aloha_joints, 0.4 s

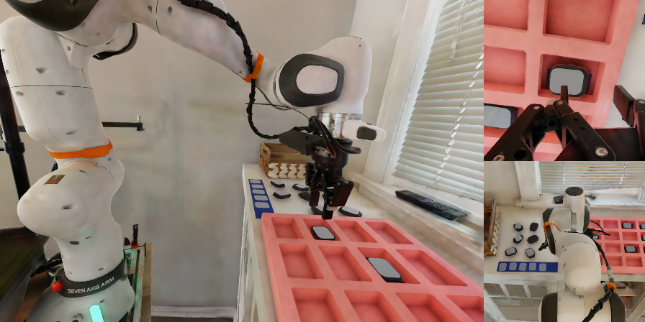R joints -6 -7 -14 -122 -2 116 -6, 488 -174 75, 1 0 -100, 23 97 0, 54. Camera 150 -474 286, 39 89 -26, 92 -38 7
[-0.100, -0.126, -0.237, -2.125, -0.030, 2.027, -0.097, 0.61]

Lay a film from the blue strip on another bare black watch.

[-0.025, -0.256, -0.187, -2.254, -0.051, 2.024, -0.350, 0.61]
